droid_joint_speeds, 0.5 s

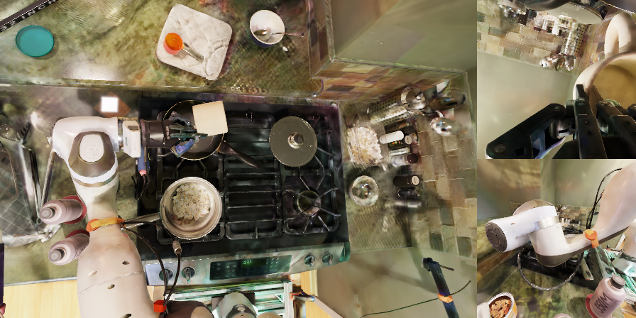R joints 68 51 -47 -77 -38 83 99, 614 153 210, 8 -97 -21, 96 14 -26, 9. Camera 444 216 929, 13 -23 -96, -1 -97 23

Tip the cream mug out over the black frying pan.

[0.00, -0.26, 0.07, -0.01, 0.11, 0.03, -0.24, 1.00]
